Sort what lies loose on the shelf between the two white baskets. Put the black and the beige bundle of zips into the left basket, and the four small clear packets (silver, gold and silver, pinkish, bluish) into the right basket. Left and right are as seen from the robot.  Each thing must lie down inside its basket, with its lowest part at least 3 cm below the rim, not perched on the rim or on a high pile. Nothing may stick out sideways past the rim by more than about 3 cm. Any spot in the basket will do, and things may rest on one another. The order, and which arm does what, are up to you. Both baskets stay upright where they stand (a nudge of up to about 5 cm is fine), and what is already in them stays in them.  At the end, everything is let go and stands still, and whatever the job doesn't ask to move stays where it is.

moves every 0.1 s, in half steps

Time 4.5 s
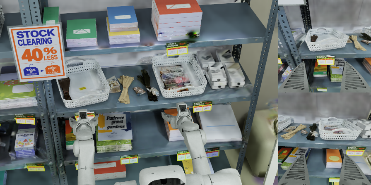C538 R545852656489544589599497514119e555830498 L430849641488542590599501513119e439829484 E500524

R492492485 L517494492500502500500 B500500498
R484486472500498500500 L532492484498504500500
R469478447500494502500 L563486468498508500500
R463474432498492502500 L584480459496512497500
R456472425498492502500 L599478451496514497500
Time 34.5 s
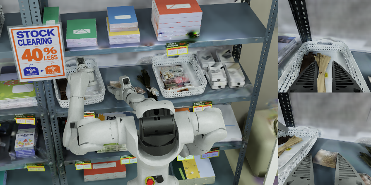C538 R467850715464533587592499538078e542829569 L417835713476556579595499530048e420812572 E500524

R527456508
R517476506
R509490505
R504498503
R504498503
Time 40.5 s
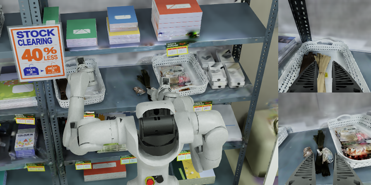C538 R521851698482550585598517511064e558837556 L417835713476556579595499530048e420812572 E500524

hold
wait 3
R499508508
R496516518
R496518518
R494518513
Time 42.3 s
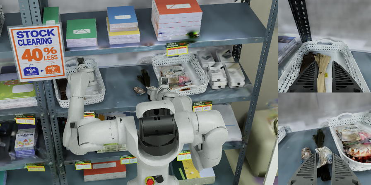C538 R520853702482551584598516511051e558836559 L417835713476556579595499530048e420812572 E500524

R490426503
R489424505
R490436503e479484536
R494462501e493490523
R499484504
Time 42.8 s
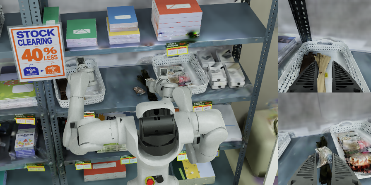C538 R518840702482551584598517511051e552833565 L417835713476556579595499530048e420812572 E500524

R502496502
hold
hold
R507480505
R511462512
R539460542501496496490
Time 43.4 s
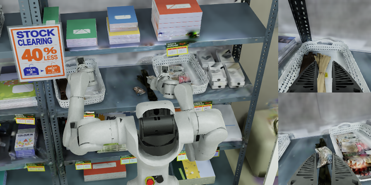C538 R520836704482551584598517511051e554831569 L417835713476556579595499530048e420812572 E500524

R567468570501494492490
R595484591502494488490
R600496598502492488490e619458577
R609510602502494488490e629452564
R615522602502494488490
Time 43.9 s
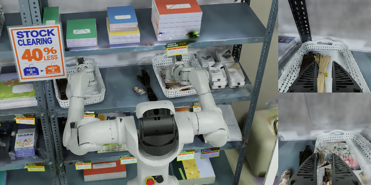C538 R541837726479553583598509519051e574822586 L417835713476556579595499530048e420812572 E500524

R612530600502494488490
R618534601502496486490
R605538591502496488490
R598540584503498490490
R569536560503498494490
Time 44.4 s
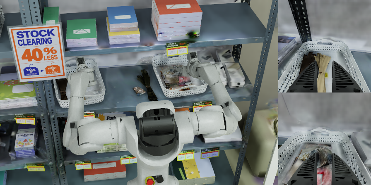C538 R563848747479554582597501524051e586811596 L417835713476556579595499530048e420812572 E500524

R545530540
R520516519500500498519
R507506507500500498519
R498500502502500498517
hold
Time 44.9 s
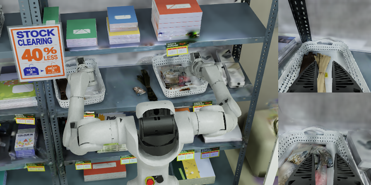C538 R568851751480554582597500524067e586808598 L417835713476556579595499530048e420812572 E500524

R498504500
R500504500
R500504498
R498504498
hold
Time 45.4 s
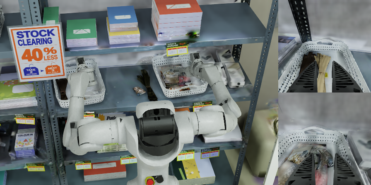C538 R567851751480553582597500524067e586809597 L417835713476556579595499530048e420812572 E500524

hold
hold
R501480496 L520500501
R503458492 L538500501
R511438461 L578498502498504500500
R514428429 L603498502
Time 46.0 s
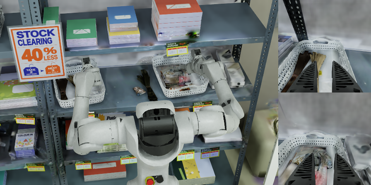C538 R568841747481553583597500523067e589809596 L427836714476557579596499529048e425813574 E500524

R512452425 L627496503498504500500
R509478437 L635496504498504498500
R505494464 L637500504
R502502486 L635504504498504498500e599508515
R501502496 L637510502e601504512
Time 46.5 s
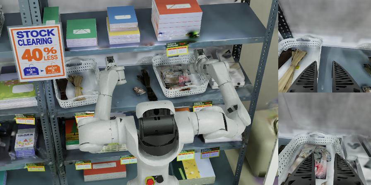C538 R570836737481553582597499524067e595812590 L458836715478558578596500527048e445814580 E500524

L651520500497508496500
L643522501496506497500
L631520502
L633518502498504498500e580480507
L633518502e578472508
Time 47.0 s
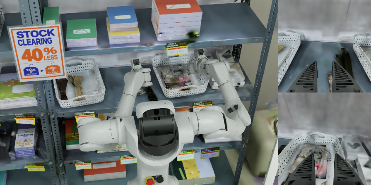C538 R570836737480553582597499524067e595812590 L491842715481560578597500523048e463811583 E500524

L633528502499504496500
L615534501
L576534502
L548530502500502500500
L520516501
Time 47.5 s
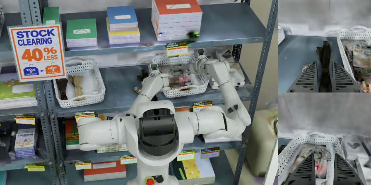C538 R570836737480553582597499524067e595812590 L512850715483561577598499522048e472805585 E500524

L510504499
L506498501
L506498501
L506498501
L504498499
hold
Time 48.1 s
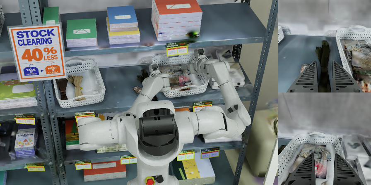C538 R570836737480553582597499524067e595812590 L512850715484561578598499522048e472804585 E500524

hold
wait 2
L497516510
L493532521500498500500
L489530521
L490518517
